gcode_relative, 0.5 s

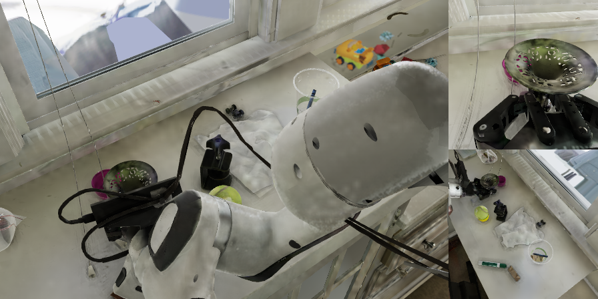R 541 308 22, 91 2 -42, 2 -100 0, 28. Camera -6 360 744, 62 -26 -74, -39 -92 0

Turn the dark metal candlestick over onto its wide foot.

G91 G1 X-0.3 Y-12.0 Z36.2 A3.8 B0.5 C-2.3 S0.0
